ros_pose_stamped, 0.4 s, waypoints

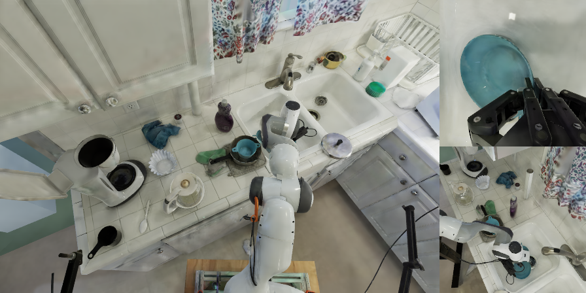R 778 -198 76, 5 -4 -100, -59 81 -7, 5. Camera 67 134 1205, 51 2 -86, 2 -100 -1
pose: {position: {x: 0.7776, y: -0.1983, z: 0.0756}, orientation: {x: -0.310, y: 0.950, z: -0.029, w: 0.019}}
gripper: {position: 0.0045}

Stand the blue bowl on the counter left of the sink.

pose: {position: {x: 0.7618, y: -0.1926, z: 0.1010}, orientation: {x: -0.313, y: 0.950, z: -0.019, w: 0.000}}
gripper: {position: 0.0002}
